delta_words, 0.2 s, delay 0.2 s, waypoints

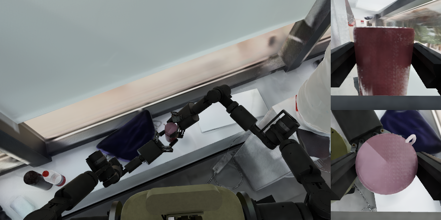R -1 1226 482, -53 84 -10, -19 0 98, 66. L 6 1319 485, 76 8 64, -65 0 76, 66. Camera 1518, -2 90 43, 100 2 0

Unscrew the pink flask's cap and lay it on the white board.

R up 36 away 1 tipaway 0 close 12 L right 2 up 3 away 1 tipaway 1 cw 1 close 12
